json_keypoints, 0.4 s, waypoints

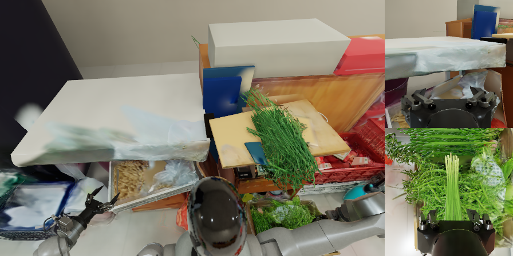R 152 -626 353, 2 16 -99, 100 -3 1, 65. L 307 446 695, 88 -40 -25, -41 -91 1, 97. Camera -117 50 1527, 69 -2 -72, -6 -100 -3
{"right": {"points": [150.1, -645.2, 471.9, 109.6, -625.1, 352.9, 194.7, -627.4, 353.9]}, "left": {"points": [201.0, 493.3, 725.6, 283.0, 392.4, 695.5, 330.7, 498.8, 694.8]}}

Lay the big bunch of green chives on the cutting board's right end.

{"right": {"points": [155.8, -621.1, 412.8, 115.2, -600.1, 293.9, 200.3, -602.1, 295.0]}}
